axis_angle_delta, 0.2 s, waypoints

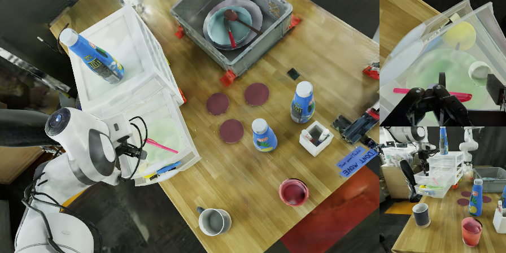R 602 277 193, -1 1 -100, 24 97 0, 52. Camera 467 -203 979, 26 35 -90, 11 -94 -33

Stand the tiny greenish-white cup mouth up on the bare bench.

position: 0.3 1.5 1.0; rotation: -0.01 -0.01 -1.00 19.8; gripper: 5.2
